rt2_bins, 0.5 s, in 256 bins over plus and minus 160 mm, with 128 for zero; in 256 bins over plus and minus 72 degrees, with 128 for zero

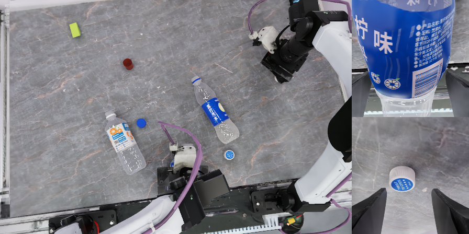R 392 -374 30, 3 0 -100, 71 -70 2, 52. L 63 0 30, 12 1 -99, -9 -100 -2, 85. Camera 166 5 726, 17 -2 -98, -12 -99 0

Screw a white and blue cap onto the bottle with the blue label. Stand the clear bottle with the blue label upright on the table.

0 128 128 129 128 128 128 99 128 128 128 128 128 128 0
